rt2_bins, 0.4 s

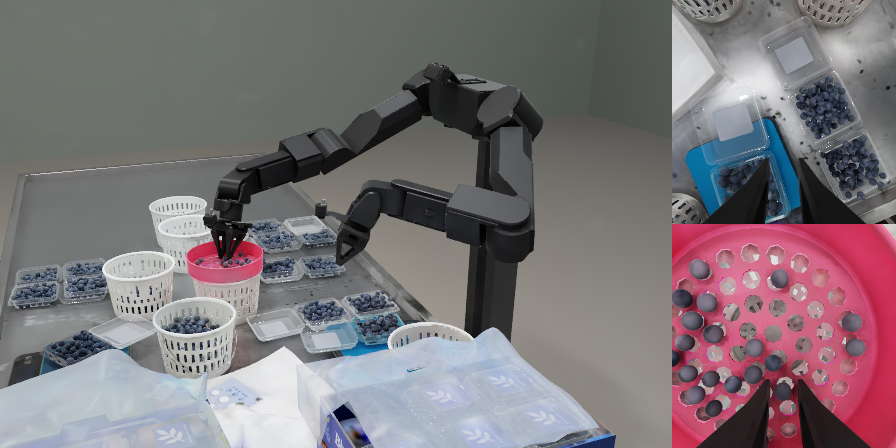R 664 -30 145, 24 24 -94, 70 -71 0, 21. L 446 223 204, 38 -17 -91, -42 -91 0, 22. Camera 997 1681 858, -33 -88 -34, -94 35 0

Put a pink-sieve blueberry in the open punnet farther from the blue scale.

0 128 128 128 128 127 127 227 133 123 128 129 127 126 199
